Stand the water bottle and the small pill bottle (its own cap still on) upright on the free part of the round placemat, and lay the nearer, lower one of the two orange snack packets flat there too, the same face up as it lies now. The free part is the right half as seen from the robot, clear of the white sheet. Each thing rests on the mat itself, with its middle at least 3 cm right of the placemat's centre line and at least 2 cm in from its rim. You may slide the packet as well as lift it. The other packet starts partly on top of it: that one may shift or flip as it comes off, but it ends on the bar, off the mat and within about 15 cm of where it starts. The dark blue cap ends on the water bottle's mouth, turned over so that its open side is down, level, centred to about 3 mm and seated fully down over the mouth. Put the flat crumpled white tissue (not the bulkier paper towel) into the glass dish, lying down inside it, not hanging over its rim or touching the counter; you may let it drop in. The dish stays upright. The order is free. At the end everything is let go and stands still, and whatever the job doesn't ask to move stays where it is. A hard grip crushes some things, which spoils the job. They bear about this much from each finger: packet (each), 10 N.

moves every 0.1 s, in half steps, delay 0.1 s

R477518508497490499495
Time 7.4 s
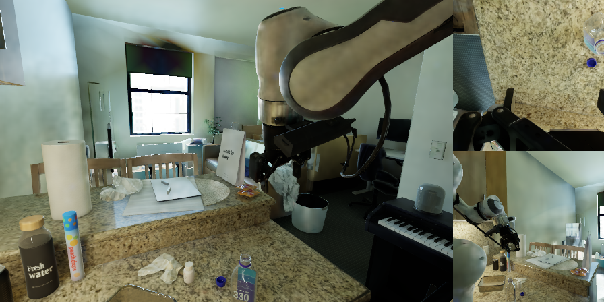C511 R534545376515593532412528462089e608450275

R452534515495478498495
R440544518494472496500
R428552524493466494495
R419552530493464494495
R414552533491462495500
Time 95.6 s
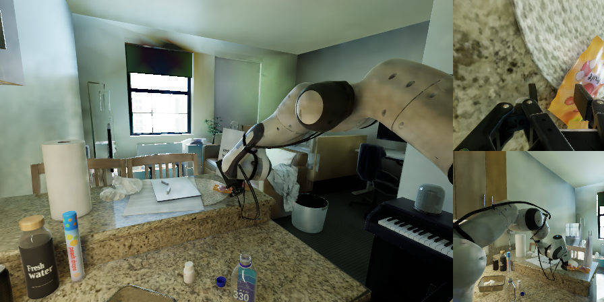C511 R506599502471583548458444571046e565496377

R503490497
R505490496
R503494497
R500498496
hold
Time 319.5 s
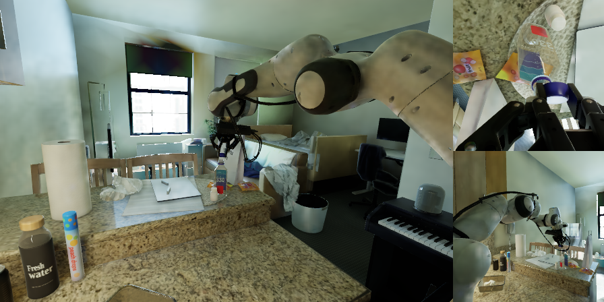C511 R496552496486594532403494476029e560485368

R489504553520480495490
R491514544515484495490
R493516534510486498490
R494518525507488497490
R496520520505490498490
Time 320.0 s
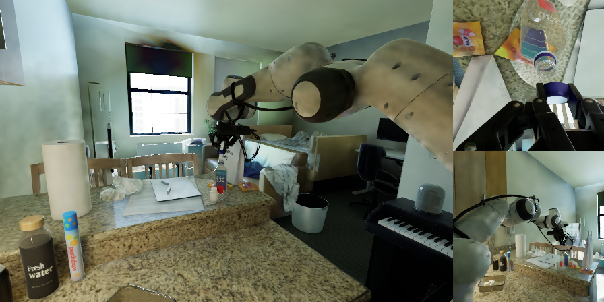C511 R495551502486591539405499469029e559488369

R497522517504492498490
R496518515504492498490
R496514515504492500490
R496510515504492500490
R496508515504492500490
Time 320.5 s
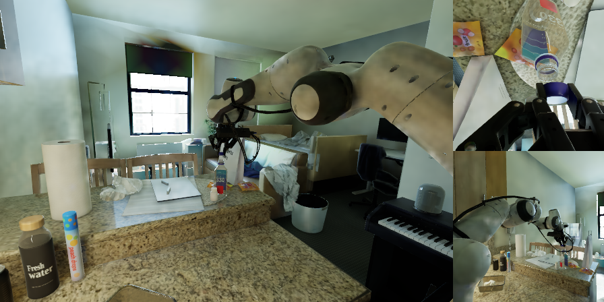C511 R495553503486591540405499469029e559490370

R497508512504492498490
R497508512502492499490
R496508511502494499490
R497506508
R495504504
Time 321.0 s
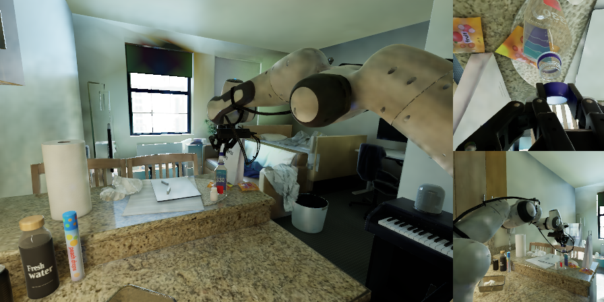C511 R495554504486590541406501466029e559491370

R494500501
R495498498
R497498497
hold
hold
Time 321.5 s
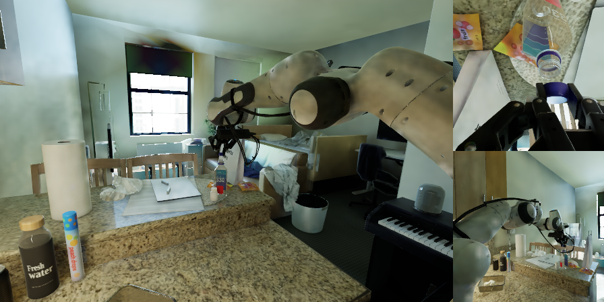C511 R495554505485590541406500465029e559492371

hold
R504504498
R505510498
R505514498
R507516497
R505518498
R505516498
R505516496
R503516497
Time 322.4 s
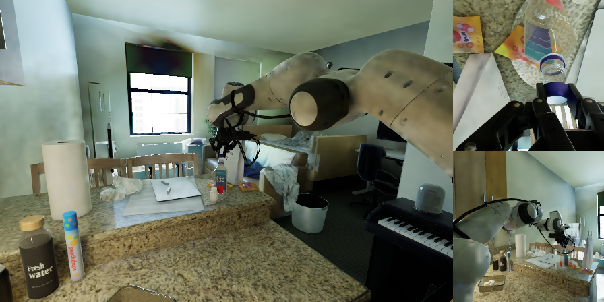C511 R495556505485590541406500466029e559493372

R504514494
R503512492
R504510489
R503508488
R504506485
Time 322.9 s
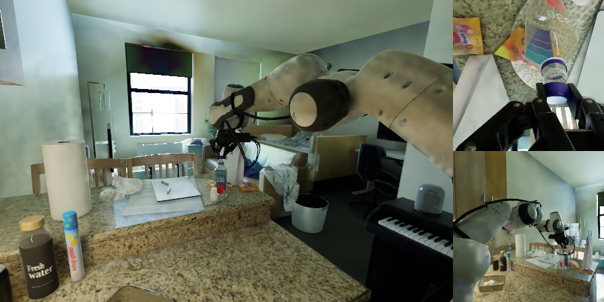C511 R496558506485590541406500466029e559493372

R506504484
R507502481503498501490
R506502480505498502490
R507502477511500506490
R508502474517500508490
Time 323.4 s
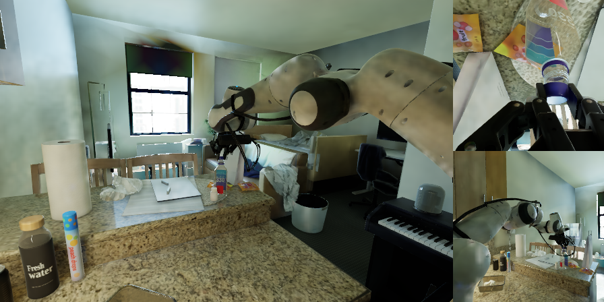C511 R495559507484588544406500465029e559492371

R509502472521500508490
R512504468521500508490
R517504464519500507490
R521506464515502504490
R522510466510502502490
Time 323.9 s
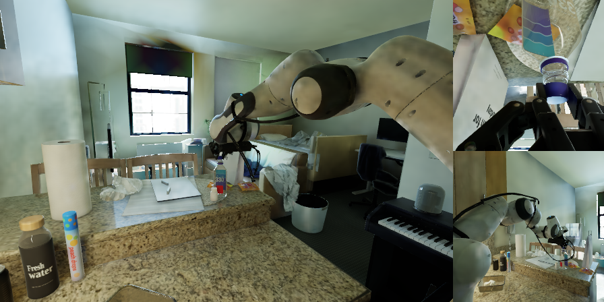C511 R494558508478579557407499464029e558487368

R522514466
R521520469
R520526471
R518526472
R516526473494502496490
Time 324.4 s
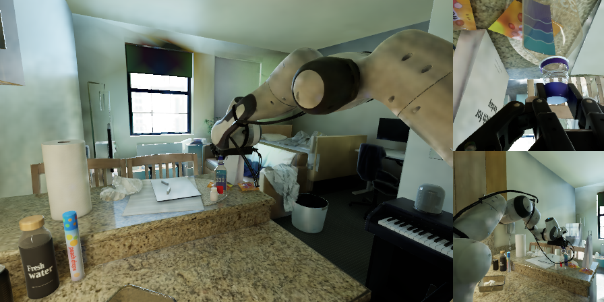C511 R494558507476575562406499465029e558485366

R515526471494502496490
R515526471494502496490
R515526471494502496490
R515526471494502496490
R515526471494502496490
R515526471494502496490
R513518476494502496490
R511510480494502496490
R509504485494502496490
R508496490494502496490
R508494488490502493490
R508492488486502493490
R509492487483502492490
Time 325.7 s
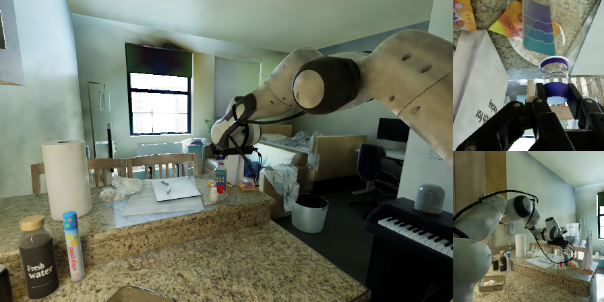C511 R494558507477576561406499465029e558485366

R509494485483502492490
R511494486484502494490
R512496488486502493490
R511498491489502496490
R510498493494500496490
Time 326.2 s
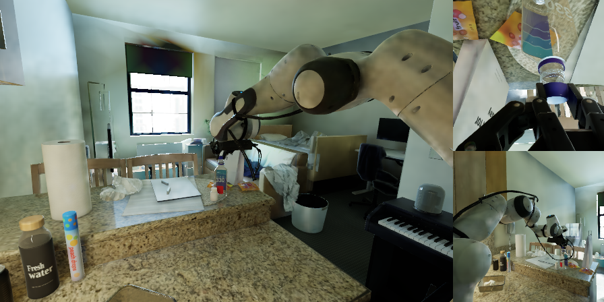C511 R495557505479581554406499465029e558485366

R508500494
R508500494
R506500493
R506498495
R505498496
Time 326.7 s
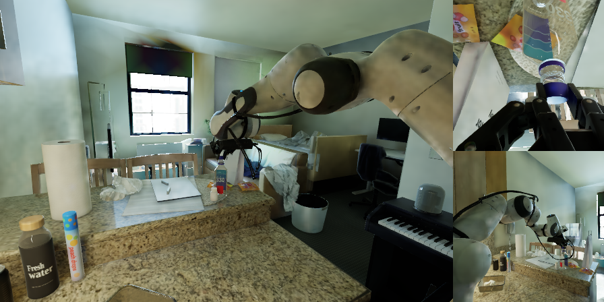C511 R495558505480582553406500465029e559485366

R505496498
R505496498
R503496497
R501498497
hold
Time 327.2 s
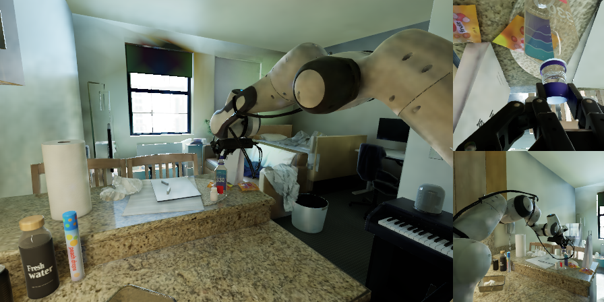C511 R496557505480583552406500465029e559484366

hold
hold
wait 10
R502500499
R502502499
R501504502
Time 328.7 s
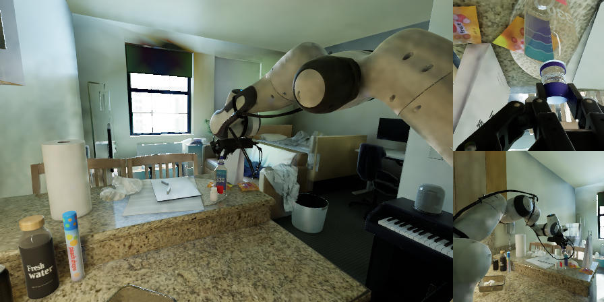C511 R496558504480583552406500465029e559484366

R501504502
R499504503
R499504503
R499504503
R499504503
R498504501
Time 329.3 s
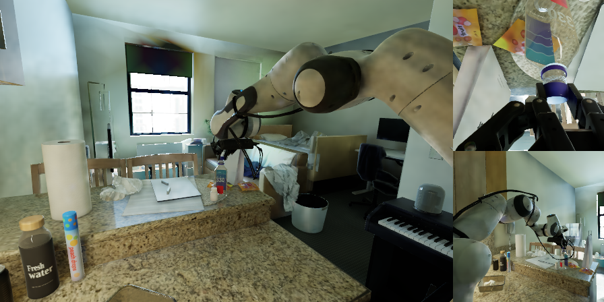C511 R496558504481583552406500465029e559484366

hold
R498502501
hold
R498500501
R498500501
hold
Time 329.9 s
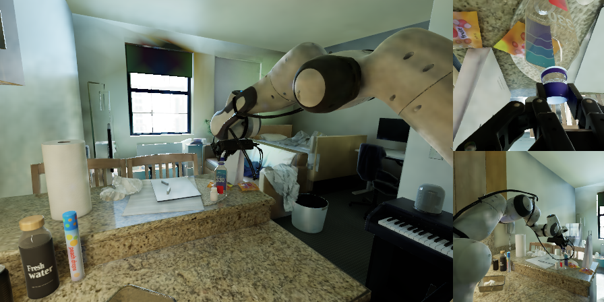C511 R496559504481584551406500465029e559484366

R498502501
R498504501
R500504500503502501490
R500504500
R500506500
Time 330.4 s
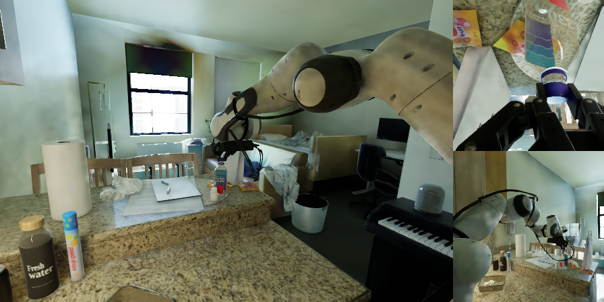C511 R496559504480583553406500465029e559484366

hold
hold
hold
hold
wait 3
R498500501503500503490
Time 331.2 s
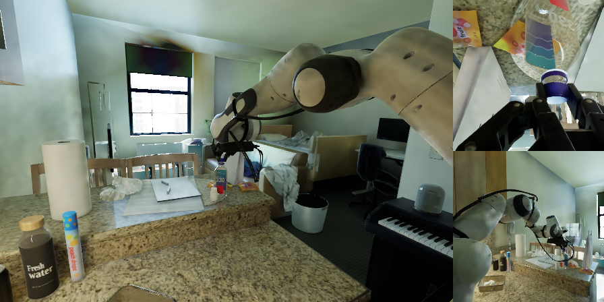C511 R496560504481582553406501465029e558484366

R498502501
R500504500503500503490
R499504498503500503490
hold
R498502496505500502490
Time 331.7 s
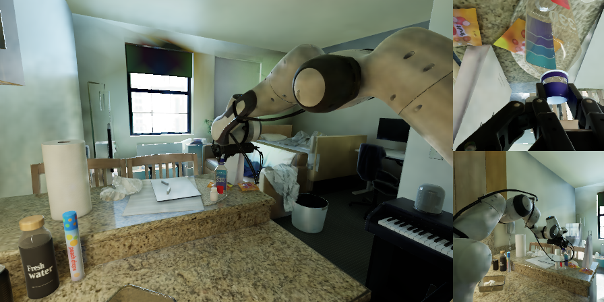C511 R496560504480581555406500465029e558484366

hold
R500502496505500502490
hold
R504500498505500502490
R504500498
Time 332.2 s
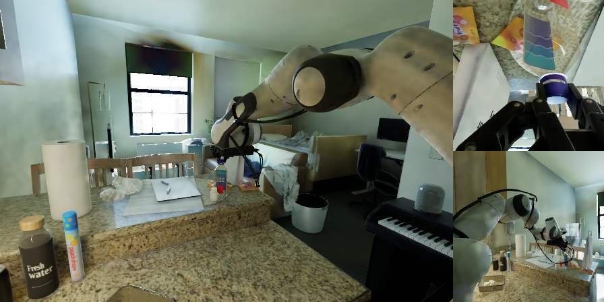C511 R496561504479579558406500465029e558483365

R504502498
R502502499
R502502499503500501490
R502504499
R501506497
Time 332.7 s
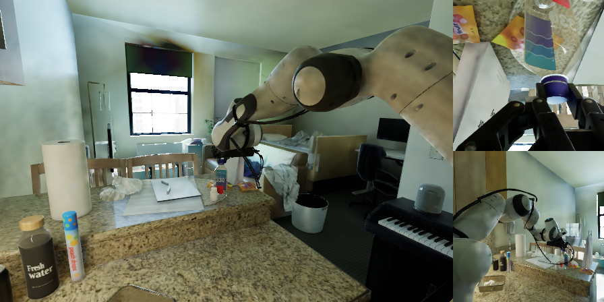C511 R496562504478578559406500465029e558483365

R501504497
hold
hold
hold
R501504497
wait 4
R502502499500500500526
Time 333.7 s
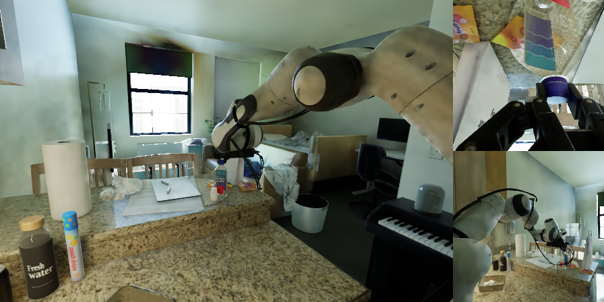C511 R496562504478577560406500465029e558483365

R500502500500500500526
R500502500500500500526
R499498503503500501518
R497494503503500501510
R498492505
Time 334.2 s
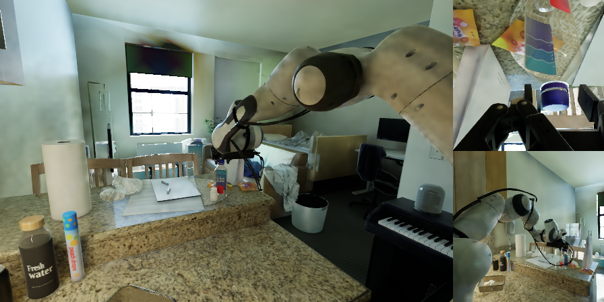C511 R496563503478577559406500465055e558483365

R499494503
R499496503
R499496503
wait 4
R504488489
R509474476
R516456458
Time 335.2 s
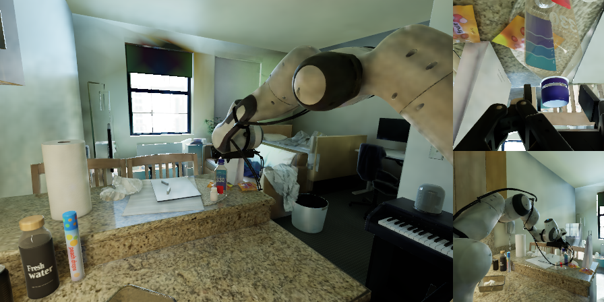C511 R496561503478577560406500465055e558482364

R524444441
R527440433
R528440430
R527450435
R526460442
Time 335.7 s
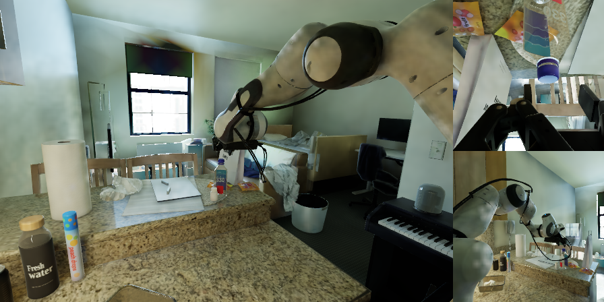C511 R498550496477576561406499466055e560473357

R522472452
R519480460
R514492472
R511498482
R508502488
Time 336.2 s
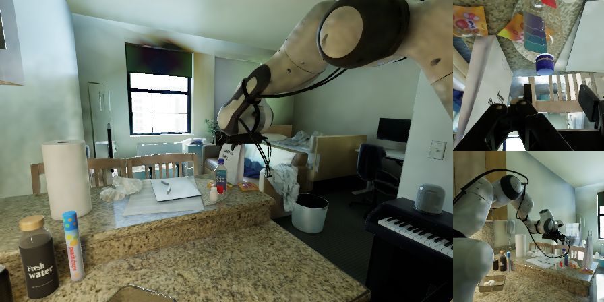C511 R501544490477576560406499466055e563466352

R506504493
R504504494
R504502494
R502500495
R503498497
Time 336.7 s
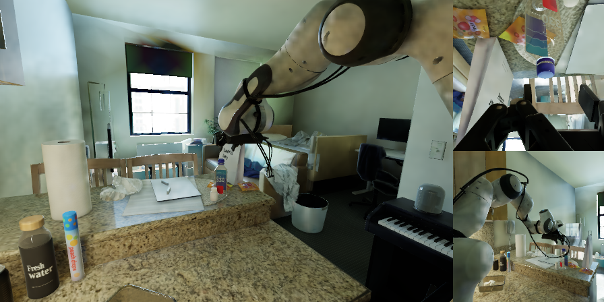C511 R502545489478577560406500466055e563465351

hold
hold
hold
hold
hold
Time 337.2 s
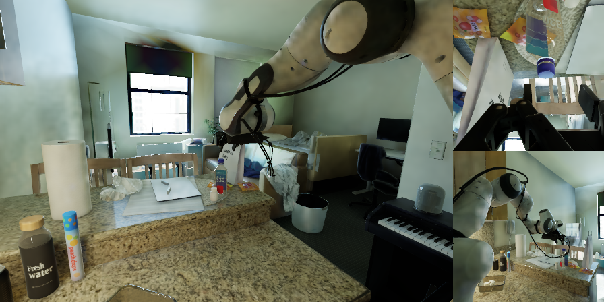C511 R502545489478577560406500465055e564465351

hold
hold
hold
hold
hold
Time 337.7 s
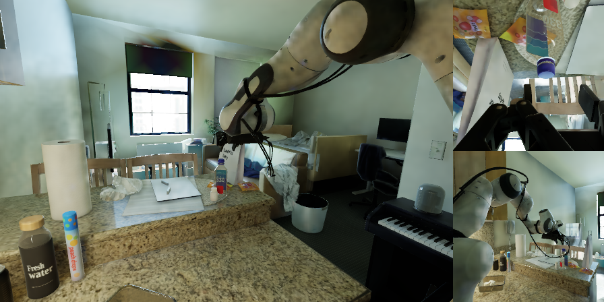C511 R502545489478577560406500465055e564465351

hold
hold
hold
hold
hold
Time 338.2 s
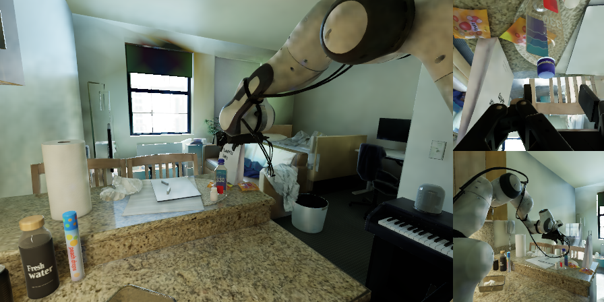C511 R502545489478577560406500465055e564465351

done
